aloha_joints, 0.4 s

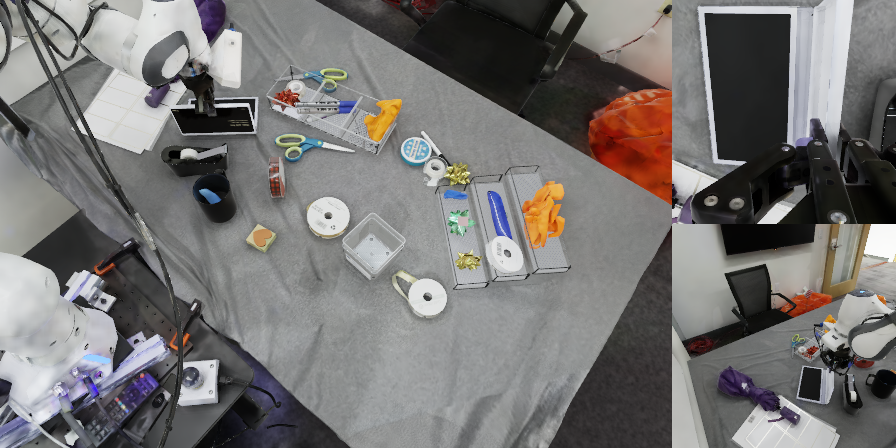R joints 29 24 -9 -124 12 152 -122, 550 200 113, 7 6 -100, -74 -67 -9, 10. Camera 166 -514 985, 35 29 -89, 64 -77 0
[0.503, 0.416, -0.153, -2.163, 0.211, 2.651, -2.137, 0.12]

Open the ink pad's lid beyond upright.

[0.504, 0.420, -0.155, -2.158, 0.208, 2.644, -2.134, 0.00]
